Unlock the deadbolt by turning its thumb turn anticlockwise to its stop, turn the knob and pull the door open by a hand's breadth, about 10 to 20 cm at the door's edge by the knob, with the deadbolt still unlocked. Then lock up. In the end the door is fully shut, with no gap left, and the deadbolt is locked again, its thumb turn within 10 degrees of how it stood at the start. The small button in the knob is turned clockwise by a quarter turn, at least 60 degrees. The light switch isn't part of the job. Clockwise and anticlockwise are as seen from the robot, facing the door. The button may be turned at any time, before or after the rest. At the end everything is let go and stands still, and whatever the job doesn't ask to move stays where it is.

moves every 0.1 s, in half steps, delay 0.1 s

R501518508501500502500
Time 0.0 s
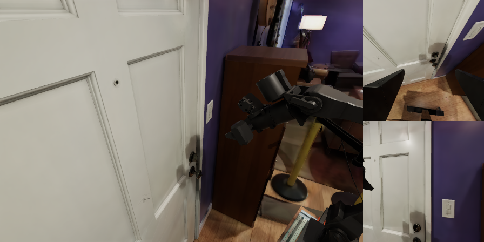C531 R545585378446567551569501572085

R501538516501500504500
R502572531504500507500
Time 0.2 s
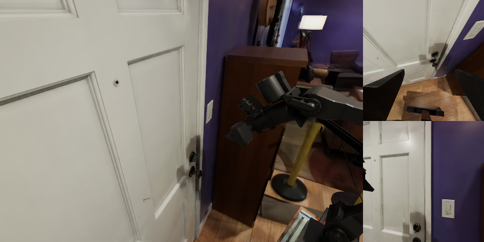C531 R545589380446567551570501572085

R503590541507500510500
R501606550509500516500
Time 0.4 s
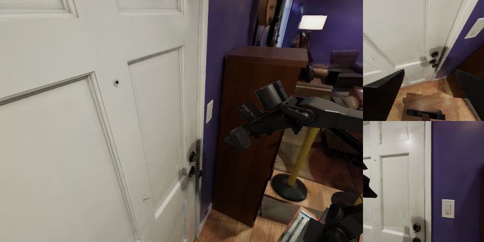C531 R545597384443563553569502572085

R500608552510500518500
R496612554511500520494
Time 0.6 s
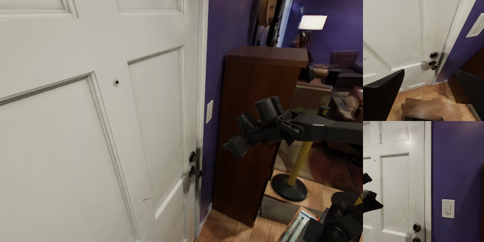C531 R545608389440558555570504572085

R494608554513500521494
R493606557514500523488
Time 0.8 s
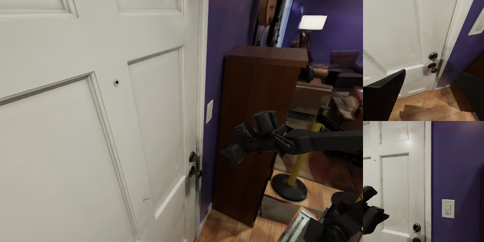C531 R544619394436551557569506572076

R489604558514498523492
R484602560514498523485
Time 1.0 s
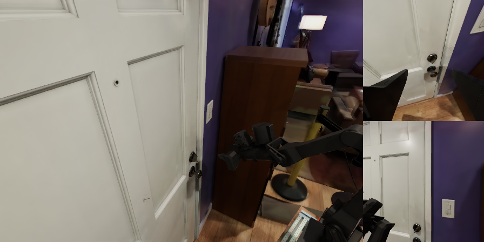C531 R543630400432543559568508573064

R480600563513498521494
R473598565512498519487
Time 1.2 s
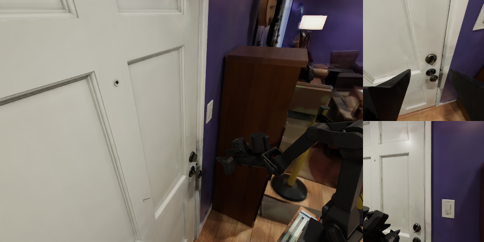C531 R542641407429535561567510573053

R468594569512496519500
R462586571512498517495
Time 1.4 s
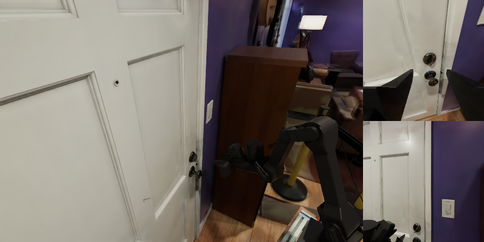C531 R538651413426528561566511575046

R456578571511498513500
R460556557507498510500
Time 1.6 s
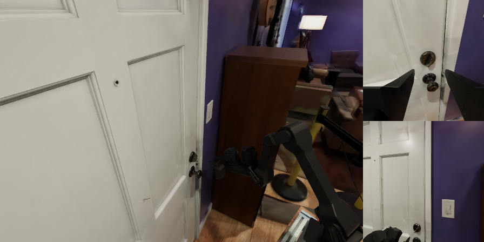C531 R534659420424521561564512576051

R465538543504498507500
R481518521
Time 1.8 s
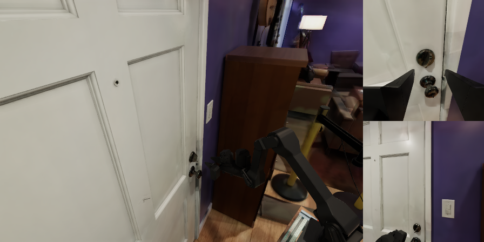C531 R531663425423518561564512576051

R494506506
hold
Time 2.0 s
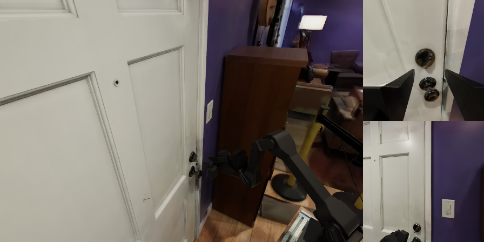C531 R529664426423518561563512576051

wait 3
R490510509493502511495
R480516517485500519495
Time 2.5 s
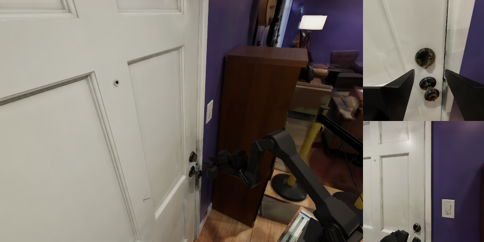C531 R529665426423517561564514576046

R465520528473500540494
R455520536465498553494
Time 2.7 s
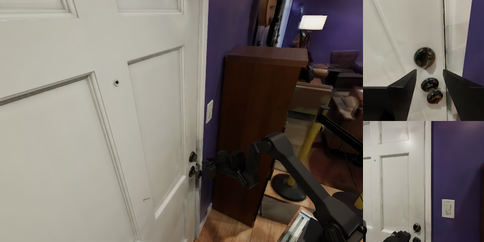C531 R526667429421513560562528574044

R451512537472496545495
R451504537485494530494
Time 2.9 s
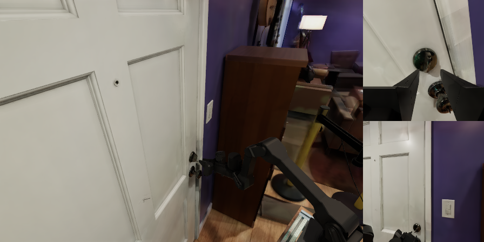C531 R521669432419506559554548569036

R459498528496496514494
R468498519497498505494
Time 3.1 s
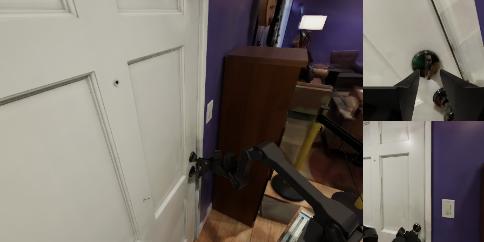C531 R517669435418503557550553569025

R486500509500500500494
R495498504500500500494
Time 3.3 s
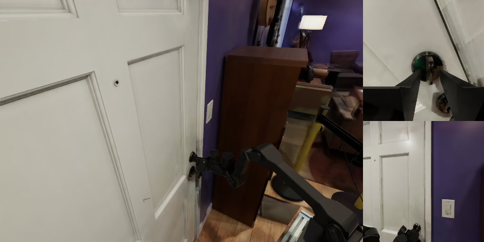C531 R515669436418503557550552569017

R500500500500500500494
R501498502500502500494
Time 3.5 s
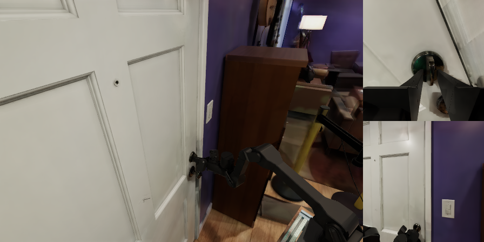C531 R515670436418503557550553569017

R498498501500500500494
R500500500500500500495
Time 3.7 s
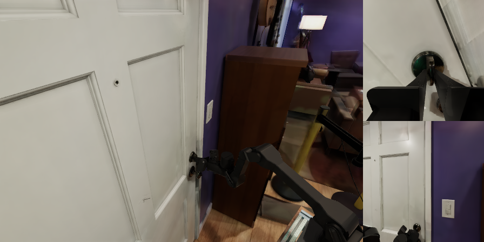C531 R515670436418503557550553569015

R500500500500500500495
R501500502500502500495
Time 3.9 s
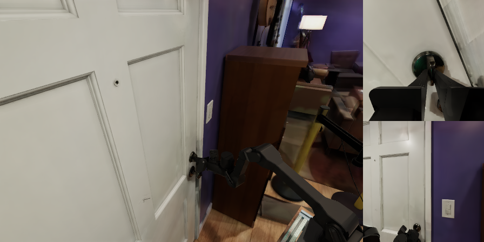C531 R515669436418503556549552569008

R501498502500500500495
R500500500500500500495
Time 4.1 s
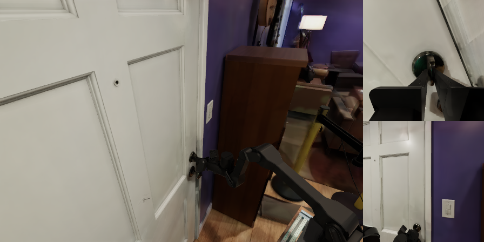C531 R514669436418503557549552569008

R501498502522500484507
R501498502545500469500
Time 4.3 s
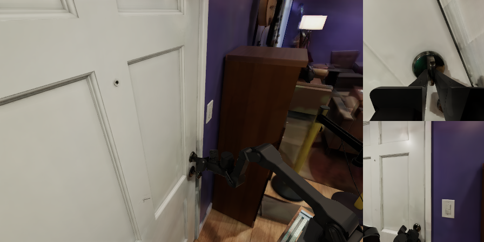C531 R515669436418503556551549571008

R501498502564500456500
R501498502574500449500
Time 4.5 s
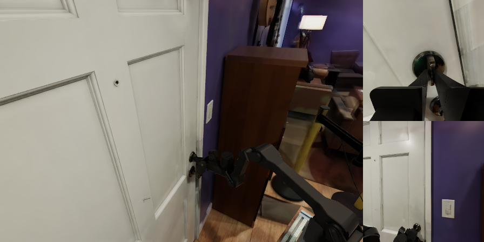C531 R515669436418503556555524580008

R500500500577500446500
R500498500578502443500
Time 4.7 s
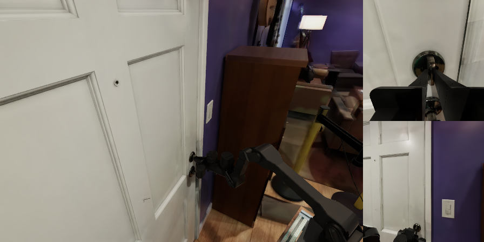C531 R515669436418503557556491582008

R500500500575502444500
R501498502577500446500
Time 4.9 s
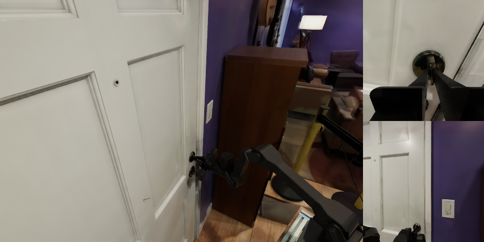C531 R515669436418503558552459575008

R497498499569498453500
R496498499558498458500
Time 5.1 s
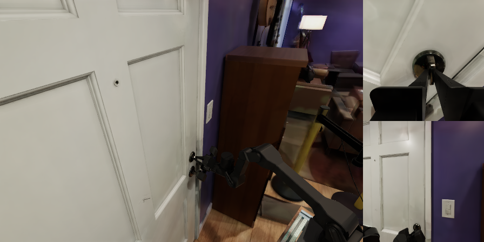C531 R515669436418503557541433562007

R498498501531500478500
R500500500510500493500
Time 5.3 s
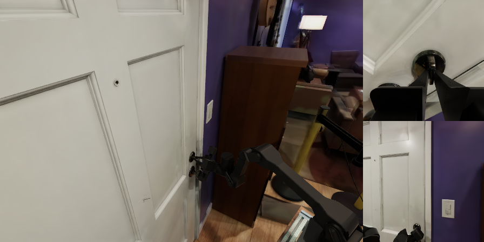C531 R515669437418503558534421552008

hold
hold
